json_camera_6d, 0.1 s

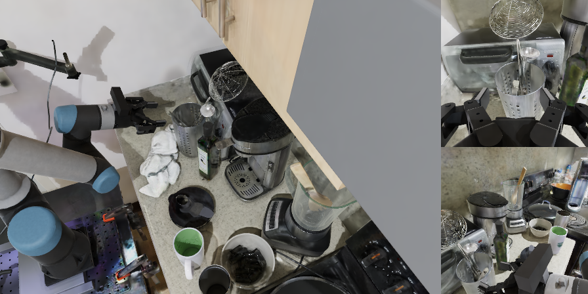R -204 -108 1024, 79 -11 60, 44 79 -43, 69. Camera 997, 0 -59 -81
{"arm": {"position": [-0.204, -0.108, 1.024], "rotation": [0.427, -0.604, -0.673, 0.440, 0.789, -0.429], "gripper": 0.069}}

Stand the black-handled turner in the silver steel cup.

{"arm": {"position": [-0.192, -0.110, 1.032], "rotation": [0.426, -0.604, -0.674, 0.440, 0.789, -0.429], "gripper": 0.038}}
